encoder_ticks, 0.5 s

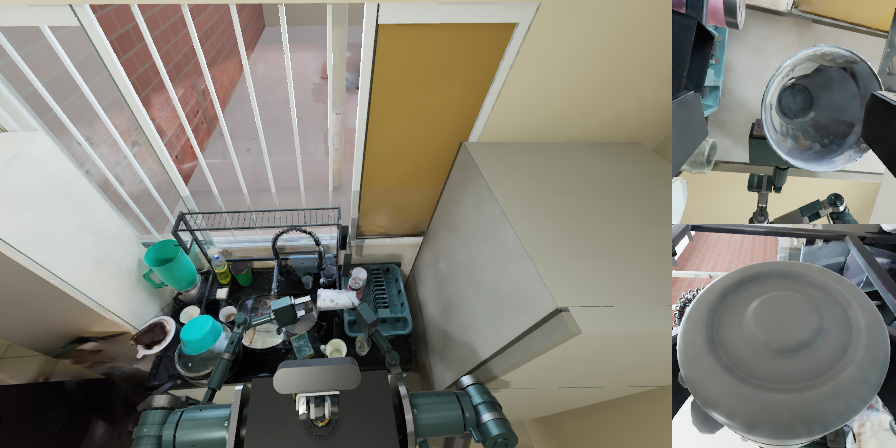R joints -119 92 77 -115 77 18 2, 453 -125 408, 88 48 -8, -6 -6 -100, 74. L joints -89 -92 106 -90 -92 59 -9, 461 60 367, 25 -97 6, 16 11 98, 79. Camera -73 -21 1544, 65 -4 -76, -6 -100 1
693,3096,2926,742,2928,2249,2069,74,1036,1001,3256,1019,1003,2724,1951,79

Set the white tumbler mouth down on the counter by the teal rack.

697,3098,2907,745,2947,2188,2015,32,1038,1000,3255,1022,1001,2725,1955,80
